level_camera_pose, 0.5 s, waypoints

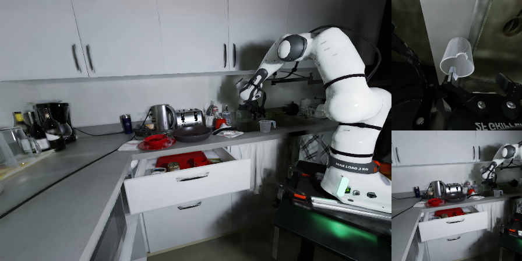R 507 224 1193, 53 84 10, -30 8 95, 89. Camera 338, -2 24 97, 100 7 0
R627556548553584510470508595089

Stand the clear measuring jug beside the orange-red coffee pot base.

R629557549555583507475508597089
